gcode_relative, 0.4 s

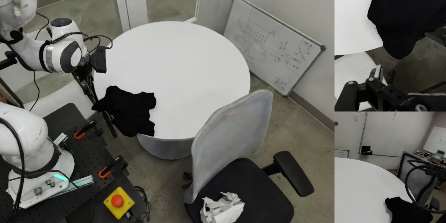R 285 230 167, -1 0 -100, -51 -86 1, 84. Camera 155 -453 937, 34 41 -85, 76 -65 0

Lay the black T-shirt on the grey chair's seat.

G91 G1 X0.9 Y-0.2 Z-0.4 A-0.2 B0.0 C0.0 S84.4
